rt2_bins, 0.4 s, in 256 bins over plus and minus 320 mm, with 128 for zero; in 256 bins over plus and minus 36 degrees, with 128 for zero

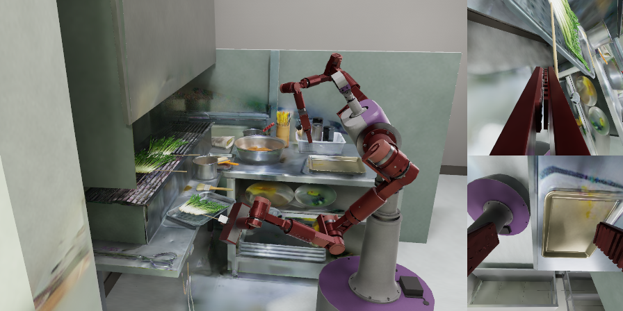R 339 -413 207, -30 -1 -95, 2 -100 1, 92. L 728 280 33, 48 -75 -46, -32 -63 70, 1. Base. Camera 524 1796 897, 10 -93 -34, -99 -11 0

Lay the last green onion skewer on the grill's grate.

0 128 128 128 128 128 128 0 128 128 135 128 127 129 255 128 128 128
